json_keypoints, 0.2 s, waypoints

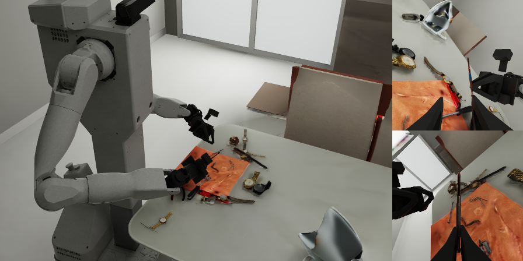R 422 -37 121, 26 95 -19, 74 -32 -59, 5. L 394 82 144, 70 -71 -7, -53 -58 62, 33. Camera 910 -1437 1292, -29 77 -56, 93 35 0
{"right": {"points": [389.9, -150.7, 143.4, 412.6, -33.1, 128.3, 430.8, -41.1, 113.7]}, "left": {"points": [310.9, 168.1, 152.9, 380.3, 66.9, 160.9, 408.5, 97.7, 127.9]}}

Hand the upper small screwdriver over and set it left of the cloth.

{"right": {"points": [390.6, -118.6, 134.6, 417.8, -1.4, 137.5, 432.3, -6.1, 124.4]}, "left": {"points": [327.8, 156.7, 147.4, 391.1, 52.9, 162.6, 419.4, 77.2, 130.2]}}
